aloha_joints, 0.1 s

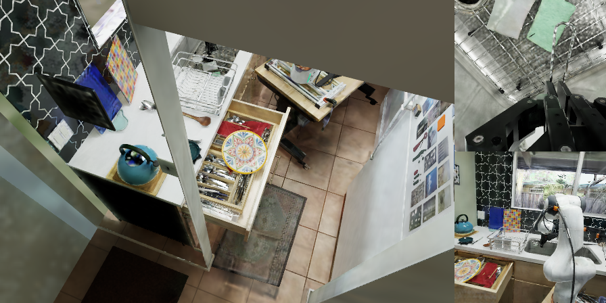R joints -41 14 -7 -122 12 147 -50, 418 -459 250, 18 -12 -98, 14 99 -9, 9. Camera 1392 833 1693, -34 -39 -86, -75 66 -1
[-0.718, 0.236, -0.125, -2.134, 0.206, 2.571, -0.877, 0.11]

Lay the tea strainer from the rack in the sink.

[-0.691, 0.358, -0.134, -2.078, 0.187, 2.665, -0.793, 0.00]
